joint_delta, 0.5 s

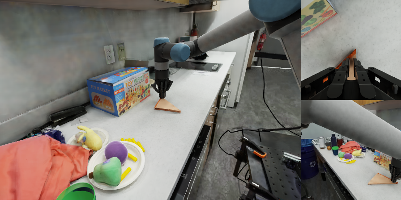R joints -216 -57 83 -115 -90 9, 633 -287 34, -1 1 -100, -70 -71 0, 9. Camera 422 457 402, 32 -83 -46, -94 -33 -5

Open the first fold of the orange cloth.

R494468532462510500491
